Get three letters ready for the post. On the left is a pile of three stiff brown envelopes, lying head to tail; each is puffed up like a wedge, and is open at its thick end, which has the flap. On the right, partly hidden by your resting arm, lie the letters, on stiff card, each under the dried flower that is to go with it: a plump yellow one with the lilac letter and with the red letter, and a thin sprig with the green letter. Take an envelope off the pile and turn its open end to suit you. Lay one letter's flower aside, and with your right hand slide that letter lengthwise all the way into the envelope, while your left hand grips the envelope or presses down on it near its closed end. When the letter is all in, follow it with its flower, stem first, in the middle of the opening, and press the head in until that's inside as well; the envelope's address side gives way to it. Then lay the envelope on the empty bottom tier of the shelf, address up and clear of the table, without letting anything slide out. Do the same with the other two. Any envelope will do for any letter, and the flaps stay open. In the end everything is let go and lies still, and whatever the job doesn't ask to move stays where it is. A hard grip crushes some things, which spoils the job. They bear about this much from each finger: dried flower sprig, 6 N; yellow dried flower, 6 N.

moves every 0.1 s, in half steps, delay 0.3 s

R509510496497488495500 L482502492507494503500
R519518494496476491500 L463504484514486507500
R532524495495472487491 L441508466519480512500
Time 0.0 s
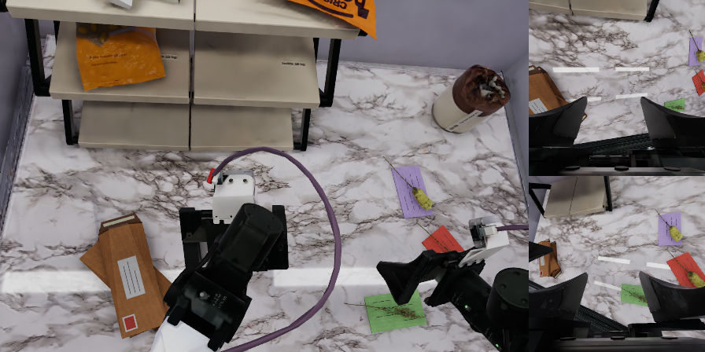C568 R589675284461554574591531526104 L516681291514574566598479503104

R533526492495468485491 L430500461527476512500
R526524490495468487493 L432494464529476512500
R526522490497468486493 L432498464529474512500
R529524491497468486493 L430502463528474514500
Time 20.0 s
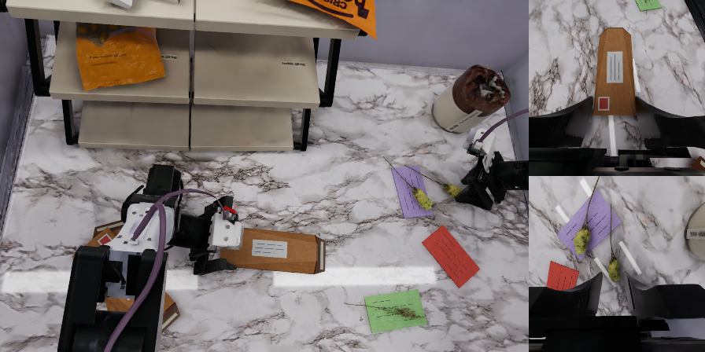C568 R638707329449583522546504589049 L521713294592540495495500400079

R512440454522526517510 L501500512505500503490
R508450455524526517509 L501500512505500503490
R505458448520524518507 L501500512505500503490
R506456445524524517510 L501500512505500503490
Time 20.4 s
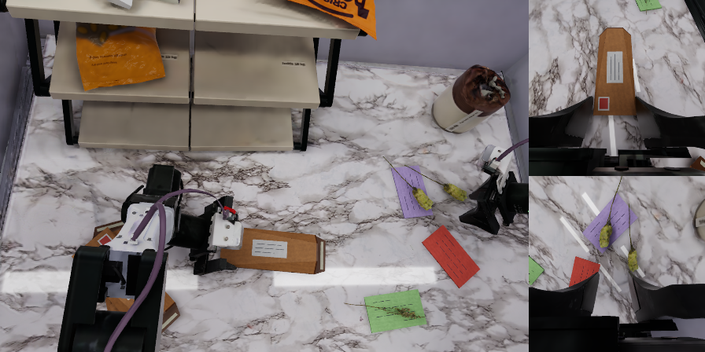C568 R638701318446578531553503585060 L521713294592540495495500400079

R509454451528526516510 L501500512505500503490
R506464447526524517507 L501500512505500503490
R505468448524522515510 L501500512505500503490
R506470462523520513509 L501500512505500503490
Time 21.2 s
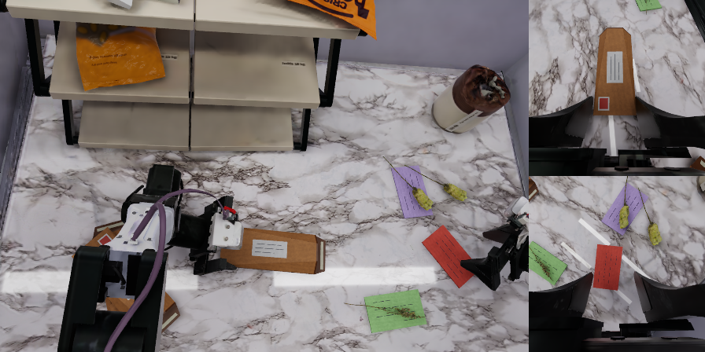C568 R638702294446567551570502572083 L521713294592540495495500400079

R504478489514510507505 L501500512505500503490
R504478491512508506500 L501500512505500503490
R504478491512508506500 L501500512505500503490
R505478493510508506500 L501500512505500503490
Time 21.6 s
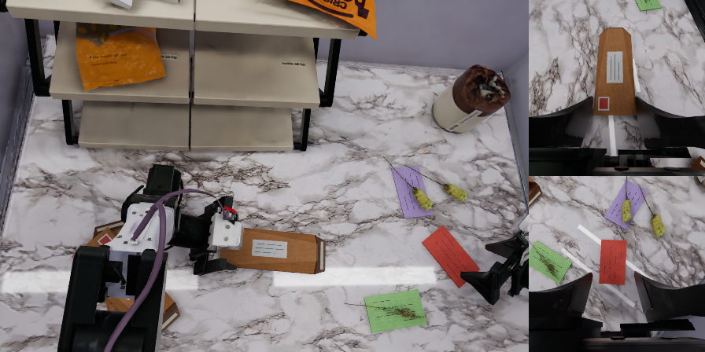C568 R638702290447564555573502568087 L521713294592540495495500400079

R504482491510508506500 L501500512505500503490
R503482493509506504500 L501500512505500503490
R504478499509506504500 L501500512505500503490
R505476505509504502500 L501500512505500503490
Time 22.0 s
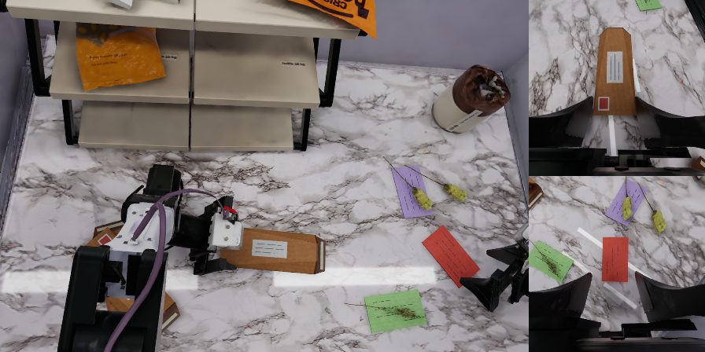C568 R638702287447563557575502566087 L521713294592540495495500400079

R504476507509504502500 L501500512505500503490
R504478507509504502500 L501500512505500503490
R504478507509504502500 L501500512505500503490
R503480505507504503500 L501500512505500503490
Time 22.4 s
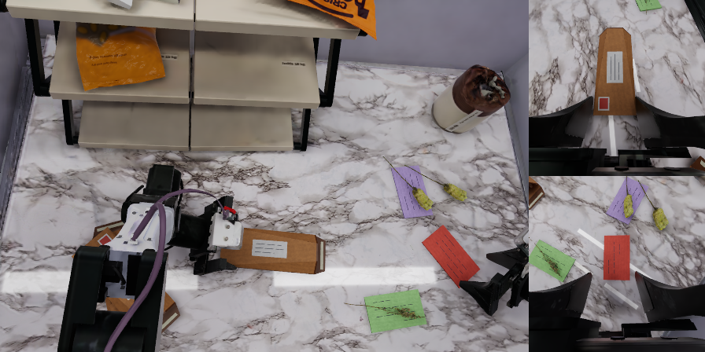C568 R638703286448562558576502566087 L521713294592540495495500400079

R500488502 L501500512505500503490
R500496500 L501500512505500503490
L501500512505500503490
L501500512505500503490
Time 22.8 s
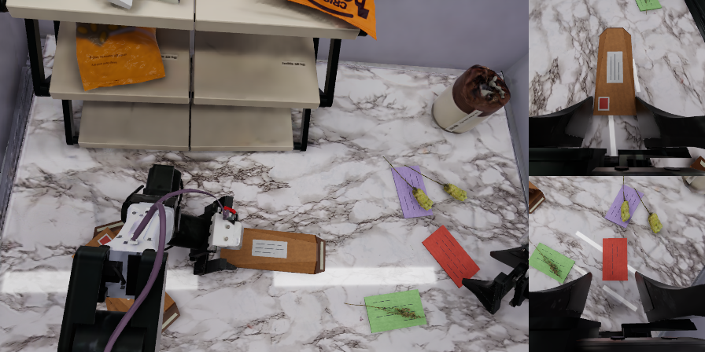C568 R639700287448560561577500564087 L521713294592540495495500400079

L501500512505500503490
R506518507503500497500 L501500512505500503490
R513536513509500494500 L501500512505500503490
R511552512505500495500 L501500512505500503490
R510556508 L501500512505500503490
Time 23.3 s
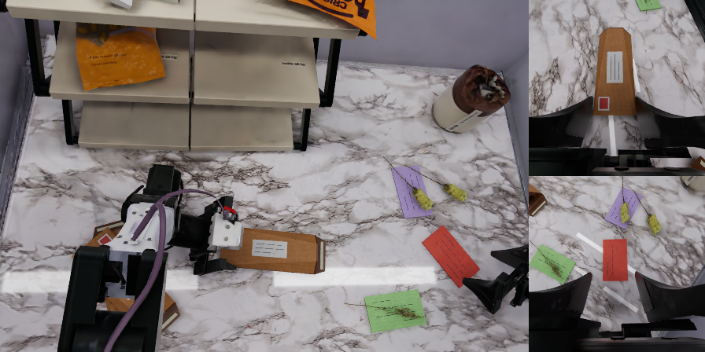C568 R639700287448559562577500564087 L521713294592540495495500400079

R508544506 L501500512505500503490
R508534506503500497500 L501500512505500503490
R506524507 L501500512505500503490
R505520505 L501500512505500503490
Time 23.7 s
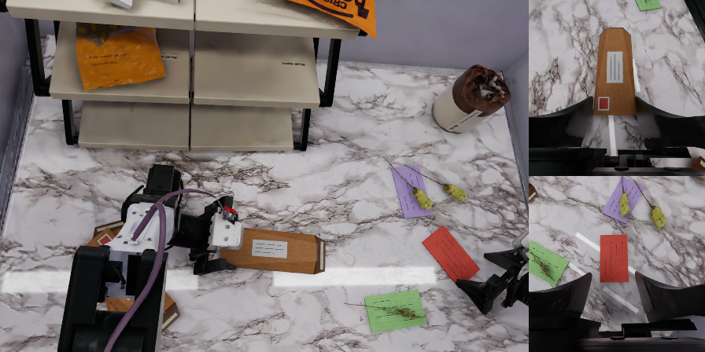C568 R639708287448559562577500564087 L521713294592540495495500400079

R502520502500498498500 L501500512505500503490
R500522498 L501500512505500503490
R497526495 L501500512505500503490
R497526495496498501500 L501500512505500503490
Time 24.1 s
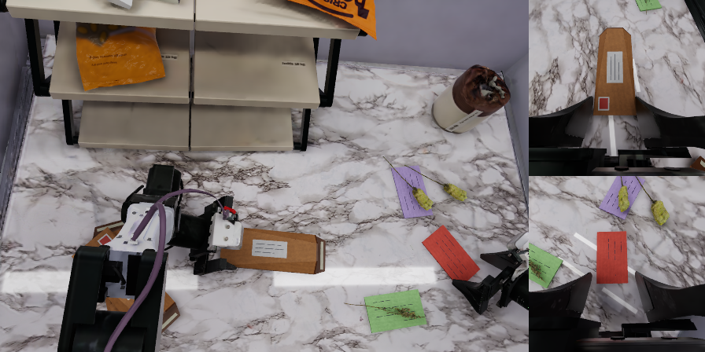C568 R640710288449559563577499563087 L521713294592540495495500400079

R497522495 L501500512505500503490
R500516498 L501500512505500503490
R500510500 L501500512505500503490
R500510498 L501500512505500503490
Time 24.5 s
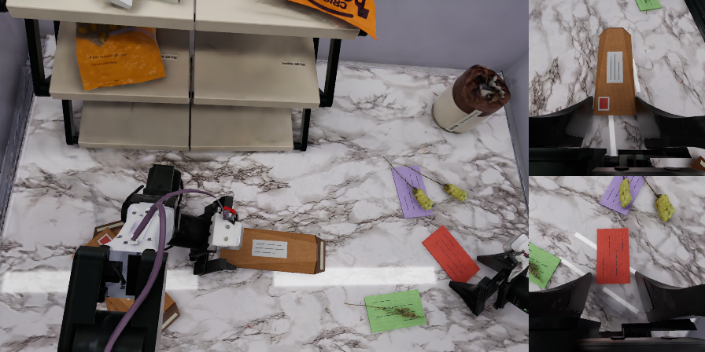C568 R639713287448559562577501563087 L521713294592540495495500400079

R499510496 L501500512505500503490
R499510496 L501500512505500503490
R499510496 L501500512505500503490
R499510496 L501500512505500503490
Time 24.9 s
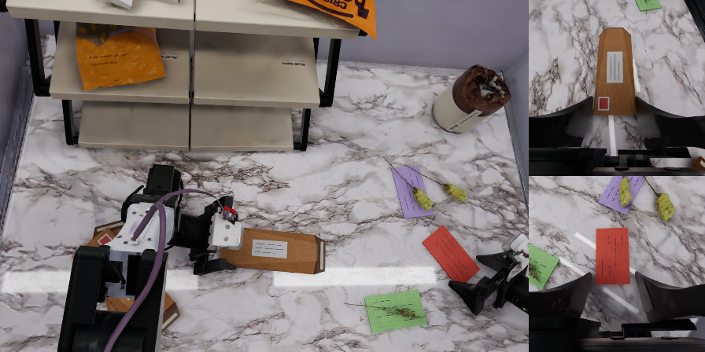C568 R640713288448559562577500564087 L521713294592540495495500400079

R499510494 L501500512505500503490
R499508494 L501500512505500503490
R501508494 L501500512505500503490
R501508494 L501500512505500503490
R501506494 L501500512505500503490
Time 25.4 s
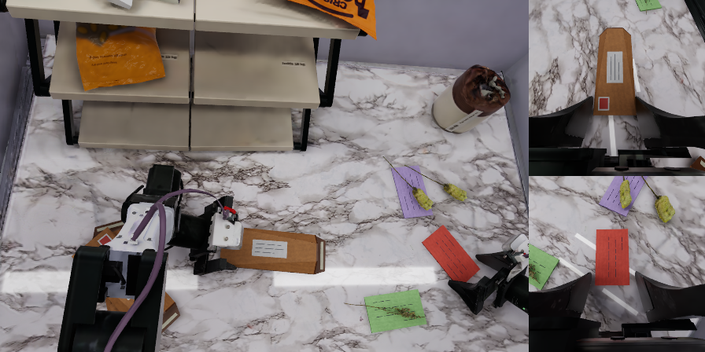C568 R639713288448558563577500564087 L521713294592540495495500400079

R501504494 L501500512505500503490
R501504494496502499469 L501500512505500503490
R503504493496502499469 L501500512505500503490
R503504493496502499477 L501500512505500503490
R503504493496502499490 L501500512505500503490
R501504494496502499490 L501500512505500503490
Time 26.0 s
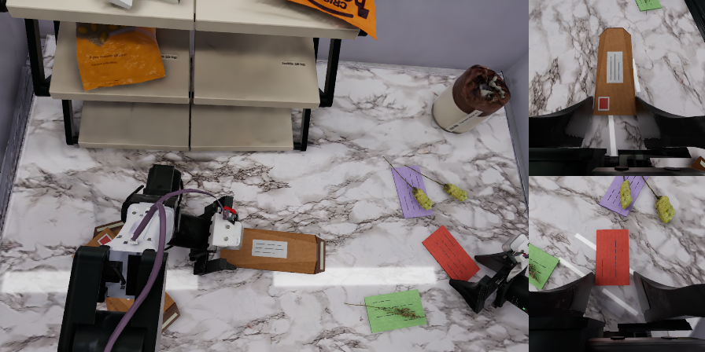C568 R639713288447557563577500564067 L521713294592540495495500400079

R501504494496502499490 L501500512505500503490
R501504496 L501500512505500503490
R503504495 L501500512505500503490
R495486489495502503490 L501500512505500503490
R488468482492500510490 L501500512505500503490
R482440486496496511490 L501500512505500503490
R483416498504492509490 L501500512505500503490
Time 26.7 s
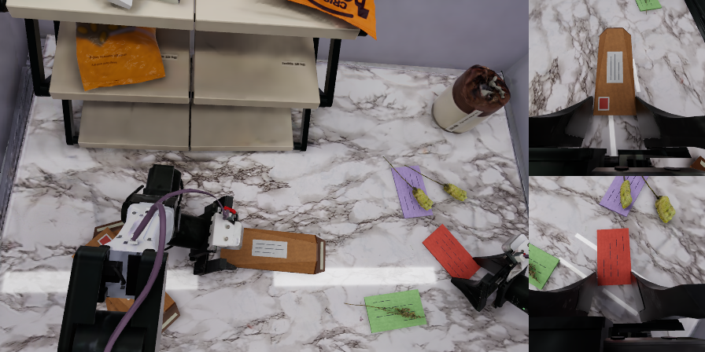C568 R639713288447558563577500564067 L521713294592540495495500400079

R469410515513476503490 L501500512505500503490
R448414524516462500490 L501500512505500503490
R409434525515442503490 L501500512505500503490
R376450522513426503490 L501500512505500503490
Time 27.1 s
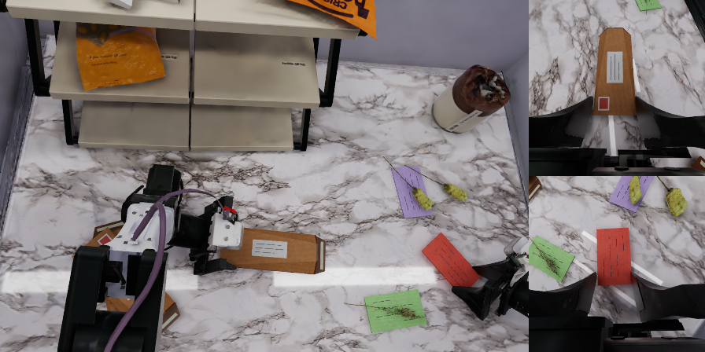C568 R637708283445561558576507565067 L521713294592540495495500400079

R362464523513418505490 L501500512505500503490
R357476522513416505490 L501500512505500503490
R366486522514422507490 L501500512505500503490
R374490523514428509490 L501500512505500503490
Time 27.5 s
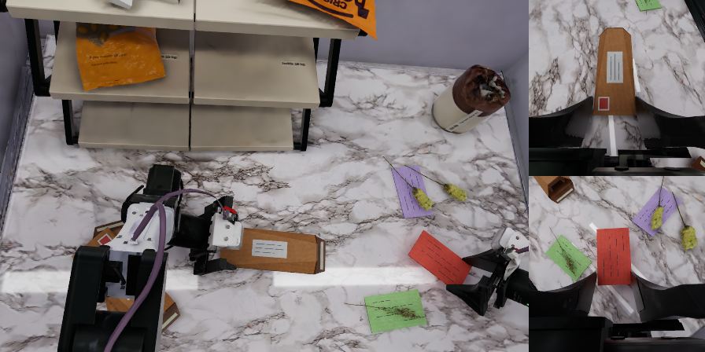C568 R622703284431562537551506586067 L521713294592540495495500400079

R398488527514444509490 L501500512505500503490
R416484529515456511490 L501500512505500503490
R445476529515474513490 L501500512505500503490
R465474528513486513490 L501500512505500503490
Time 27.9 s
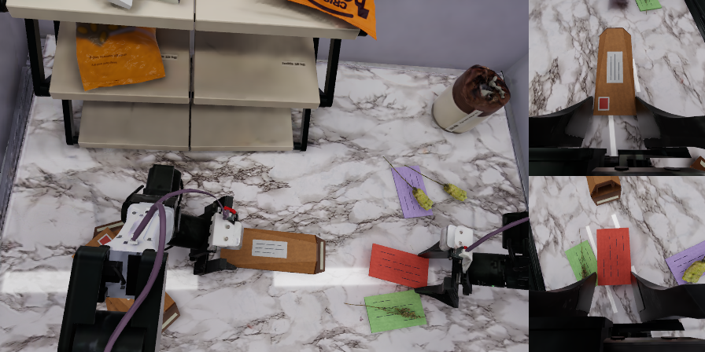C568 R603706284423563507515508599067 L521713294592540495495500400079

R477472526511494514490 L501500512505500503490
R479472525511496514490 L501500512505500503490
R479472525511496514490 L501500512505500503490
R480472527511496514490 L501500512505500503490
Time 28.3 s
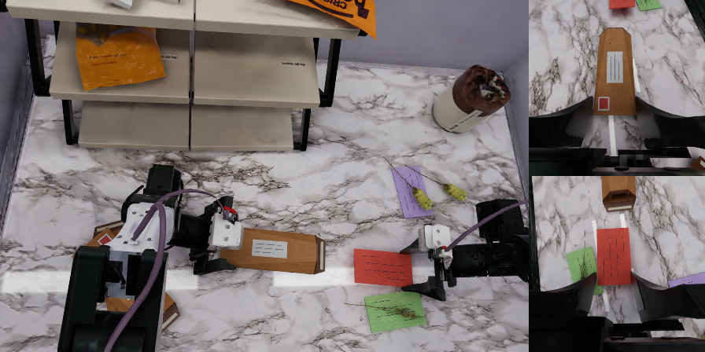C568 R599707284423564500505507600067 L521713294592540495495500400079

R479474525511496514490 L501500512505500503490
R481480517507498513490 L501500512505500503490
R485486505504498509490 L501500512505500503490
R490492502503500505490 L501500512505500503490
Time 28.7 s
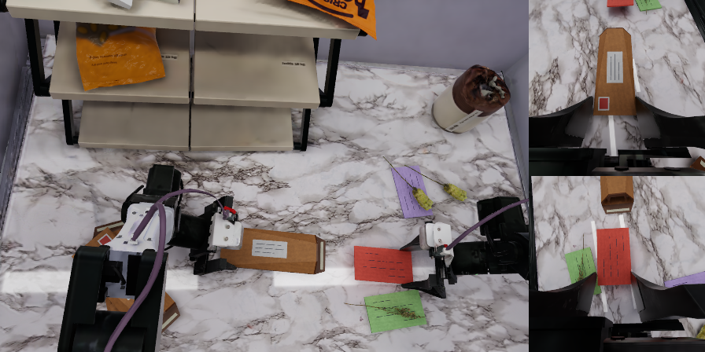C568 R598705287422562501504504600067 L521713294592540495495500400079

R497496503 L501500512505500503490
L501500512505500503490
L501500512505500503490
L501500512505500503490
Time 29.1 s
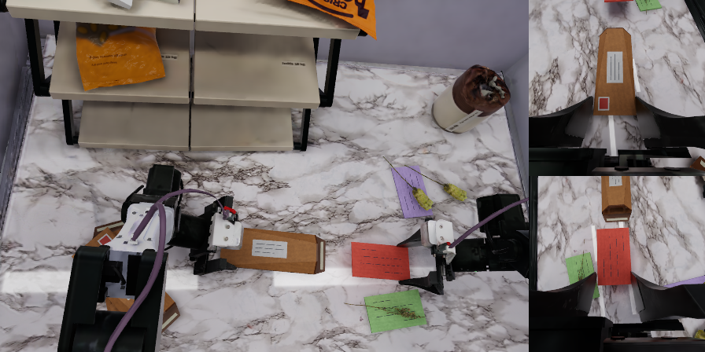C568 R596703287419559501503502600067 L521713294592540495495500400079

L501500512505500503490
R503502495 L501500512505500503490
R503502495 L501500512505500503490
R501502496 L501500512505500503490
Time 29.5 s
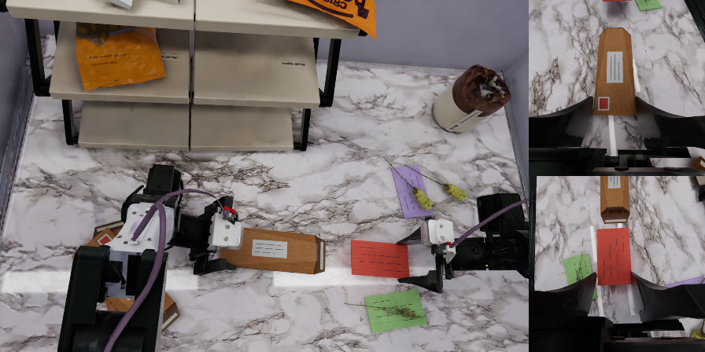C568 R596703288419559502503501600067 L521713294592540495495500400079

R503502495 L501500512505500503490
R502500498 L501500512505500503490
L501500512505500503490
L501500512505500503490
L501500512505500503490
L501500512505500503490
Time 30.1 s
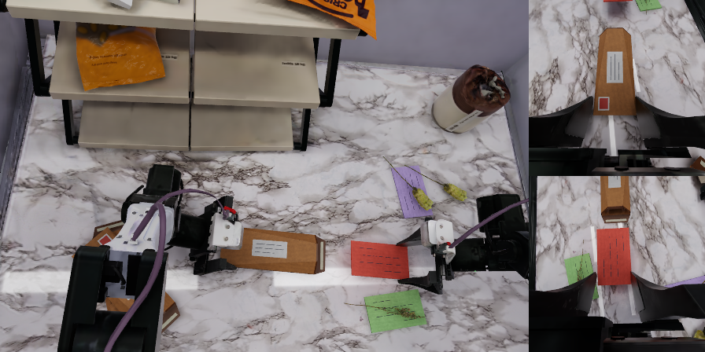C568 R596703287419559502504502600067 L521713294592540495495500400079

L501500512505500503490
R485512514501504494490 L501500512505500503490
R469522527504508489490 L501500512505500503490
R471522527504508489490 L501500512505500503490
R468524524504506489490 L501500512505500503490
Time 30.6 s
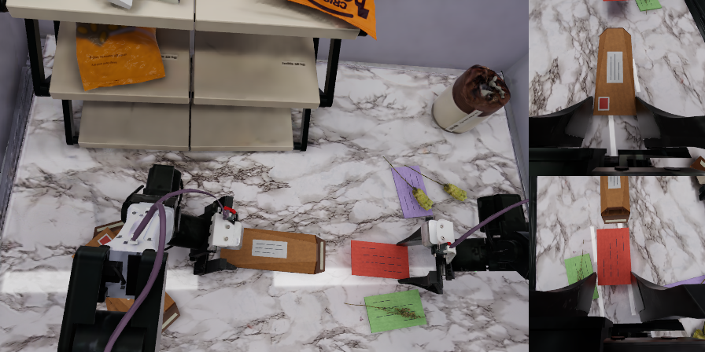C568 R596703288419559502504502600067 L521713294592540495495500400079

R474524520502506489490 L501500512505500503490
R471526515502504489490 L501500512505500503490
R471528509500502490490 L501500512505500503490
R482528510498504492490 L501500512505500503490
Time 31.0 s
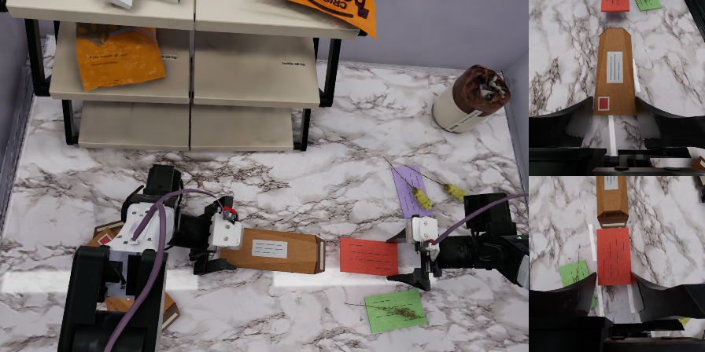C568 R590705290421562504505500600067 L521713294592540495495500400079

R488528509498502492490 L501500512505500503490
R489528507497502495490 L501500512505500503490
R486528503497500495490 L501500512505500503490
R486528501497500495490 L501500512505500503490
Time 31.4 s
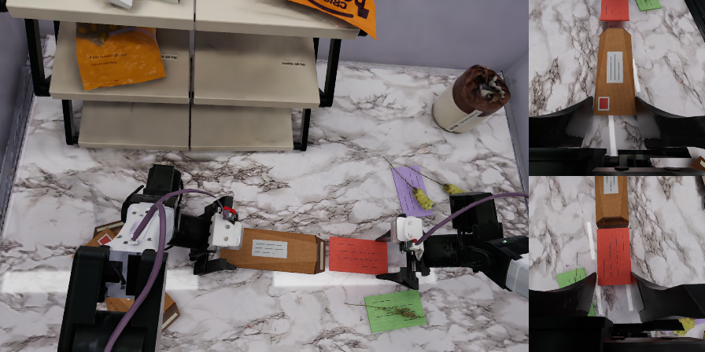C568 R586706290423563504505500600067 L521713294592540495495500400079

R485528499497500495490 L501500512505500503490
R490526500499500494490 L501500512505500503490
R497524503499502494490 L501500512505500503490
R501520506499502494490 L501500512505500503490
